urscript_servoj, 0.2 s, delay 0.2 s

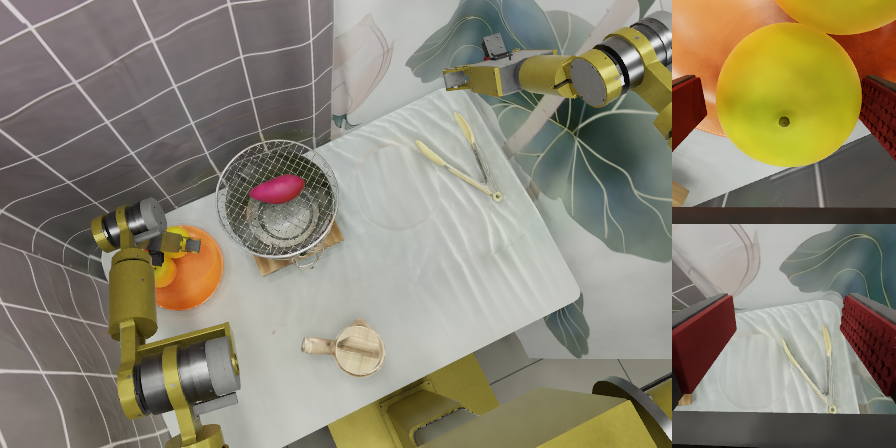R joints -104 -98 -88 90 0 43 13, 607 -263 424, 55 -6 -84, -12 -99 0, 62. L joints -13 100 -89 38 -10 56 -152, 654 374 36, 13 -10 -99, 54 84 -1, 82. Camera 267 141 1246, 22 -10 -97, -42 -91 0
servoj([-1.8154, -1.7159, -1.5317, 1.5626, 0.0019, 0.7570, 0.2305]) # right
rq_move(64) # right
servoj([-0.2186, 1.7454, -1.5474, 0.6628, -0.1660, 0.9791, -2.6591]) # left
rq_move(3) # left

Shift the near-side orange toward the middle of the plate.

servoj([-1.8124, -1.7184, -1.5309, 1.5599, 0.0016, 0.7574, 0.2312]) # right
rq_move(58) # right
servoj([-0.2032, 1.7432, -1.5519, 0.6452, -0.1566, 0.9796, -2.6636]) # left
rq_move(14) # left
